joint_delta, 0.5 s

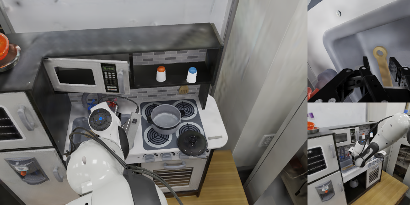R joints 15 49 -12 -94 2 171 -57, 800 41 -20, 50 -8 -86, -76 45 -48, 38. Camera 142 0 858, 66 -13 -74, -18 -98 0

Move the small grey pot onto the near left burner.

R491289508288504491472499
